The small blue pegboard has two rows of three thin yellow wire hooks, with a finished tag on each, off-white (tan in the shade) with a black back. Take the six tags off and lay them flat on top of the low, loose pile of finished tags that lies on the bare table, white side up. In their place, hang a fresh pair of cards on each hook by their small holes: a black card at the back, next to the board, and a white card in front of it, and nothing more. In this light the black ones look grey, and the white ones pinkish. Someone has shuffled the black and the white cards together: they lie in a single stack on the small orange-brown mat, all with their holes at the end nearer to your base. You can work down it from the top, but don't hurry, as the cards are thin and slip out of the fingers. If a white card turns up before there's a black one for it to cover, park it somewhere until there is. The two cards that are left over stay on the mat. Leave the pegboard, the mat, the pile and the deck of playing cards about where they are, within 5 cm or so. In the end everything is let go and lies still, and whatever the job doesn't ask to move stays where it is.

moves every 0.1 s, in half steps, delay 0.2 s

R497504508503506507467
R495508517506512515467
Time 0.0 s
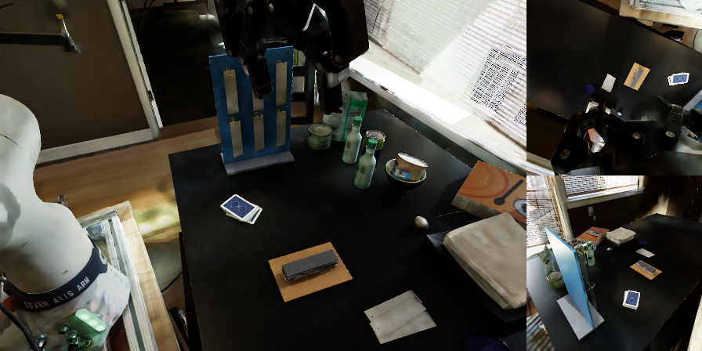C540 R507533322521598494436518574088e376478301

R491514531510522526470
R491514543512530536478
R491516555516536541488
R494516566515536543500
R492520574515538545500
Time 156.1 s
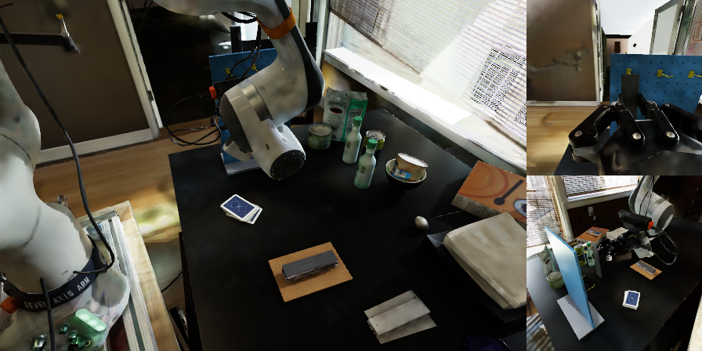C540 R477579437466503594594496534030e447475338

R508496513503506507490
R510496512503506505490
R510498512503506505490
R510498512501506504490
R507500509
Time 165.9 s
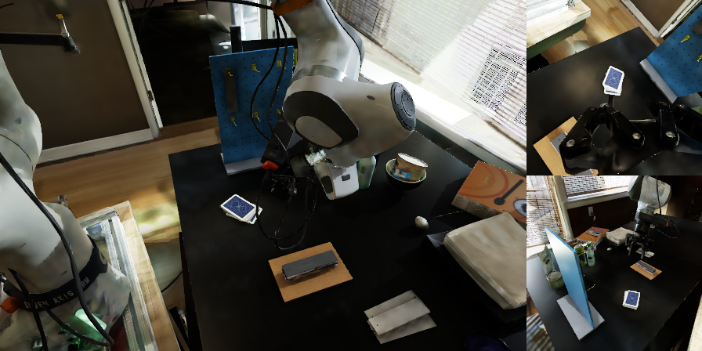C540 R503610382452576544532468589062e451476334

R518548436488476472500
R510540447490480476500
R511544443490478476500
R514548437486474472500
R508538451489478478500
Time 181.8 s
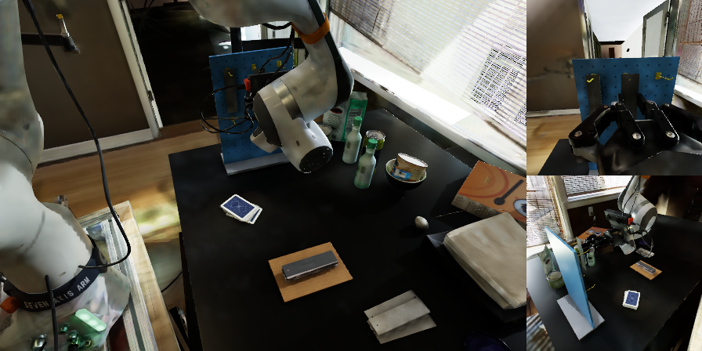C540 R495578446470498595595501530030e458482341

R500506512
R500508514
R500510514
R499510516
R500510514
R502508512
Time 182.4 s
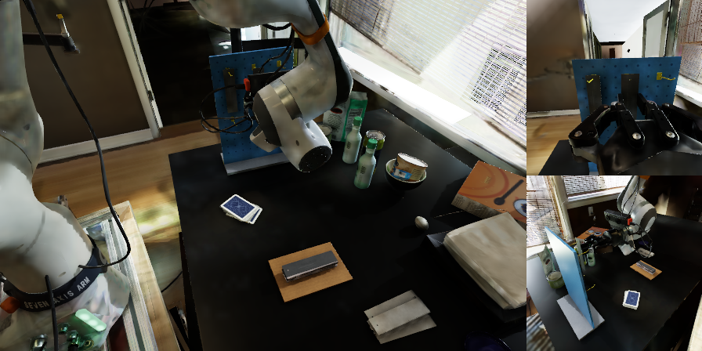C540 R494578447470498595595501530030e458482341

R502508511
R503508509
R501508508
R501506506
R502504502
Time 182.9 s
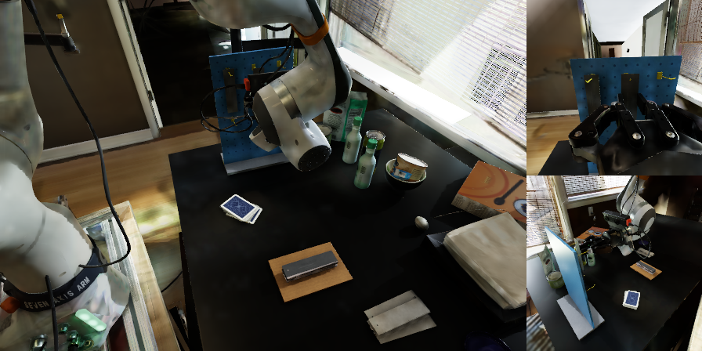C540 R494579448470498595595501530030e458482342

hold
R503502496
R501502496
hold
hold
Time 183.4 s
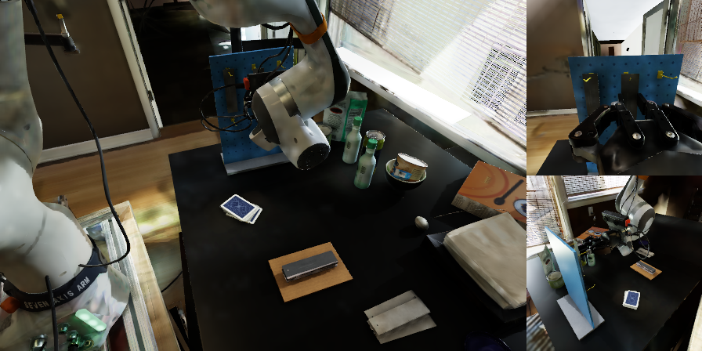C540 R495579449470499595595500530030e458482342

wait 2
R501502504498502500490
R505504509
R502504514
R499504518
R499502522
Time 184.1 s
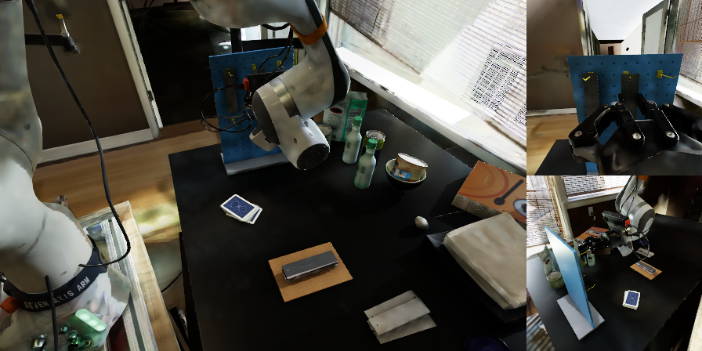C540 R495580449471499596596500529030e458483343

R498502526
R496502526
R496502528
R494502527
R492500527
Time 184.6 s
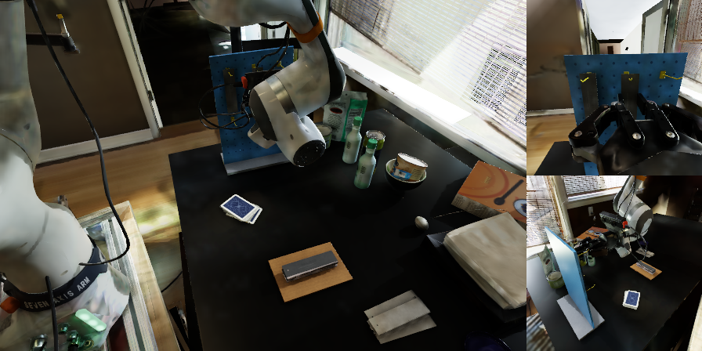C540 R494580453471500596596500529030e458483344

R490500523500498500490
R491500519
R496500514
R498500510
R501500506
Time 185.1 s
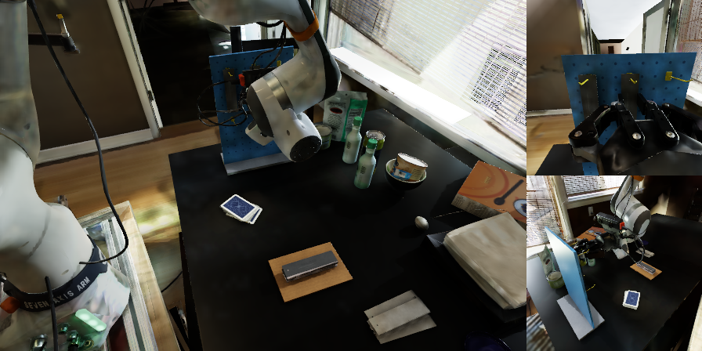C540 R492580456470500596596500530030e458483345

R501498506
R501498504500500500514
R502498502500500500511
R502500500502500500511
R504500499502500500506
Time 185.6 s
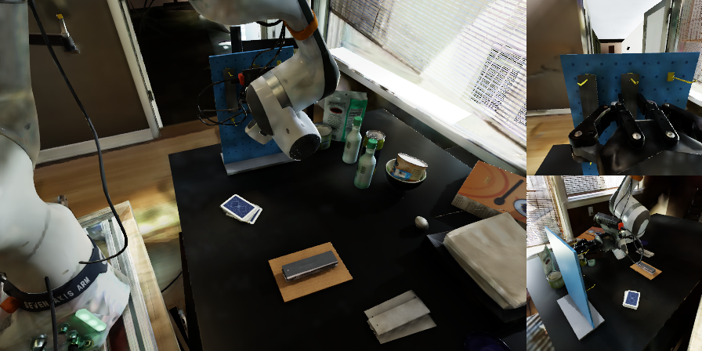C540 R491580457470500595595500530033e458483346

R505500497
hold
hold
R496498499
R496496499
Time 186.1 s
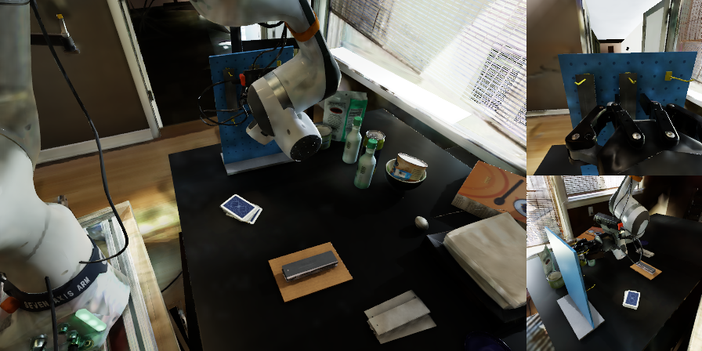C540 R492580457471500596596500529042e459484345

R496496499
R496498497
R500498488500500500520
R503498478500500500520
R508498461500500500518
R511498443500498500509
R512504425495492493500
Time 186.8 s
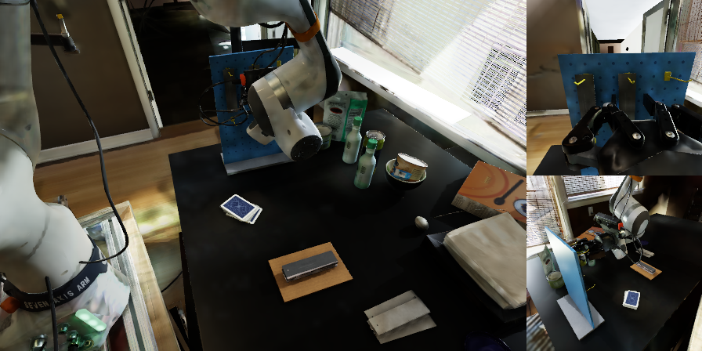C540 R493580457471499596596500529057e459484345

R510508414492486487500
R508512410486480475500
R508514408483474469500
R510516409479470464500
R512520409480468462500
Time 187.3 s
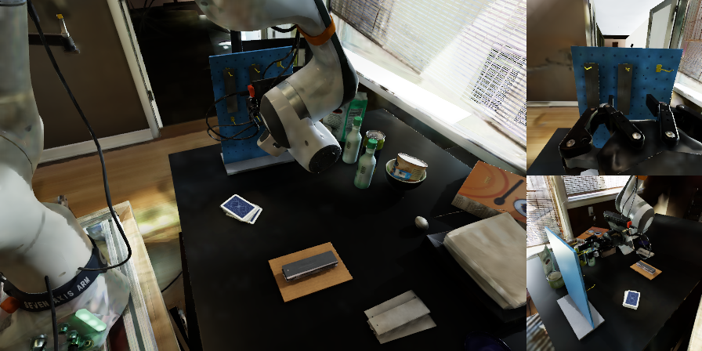C540 R497583444466505594594494535062e460483341

R515526407480468462500
R515530407480470462500
R511524431484478471500
R511526431484478471500
R512532425481476469500
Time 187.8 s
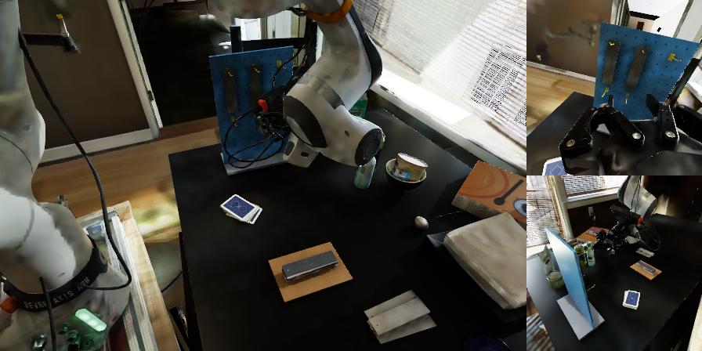C540 R500588428452524584582479553062e459482338

R512528435482480473500
R517528430482480471500
R518532422483478469500
R515528430484480471500
R516532426482480471500
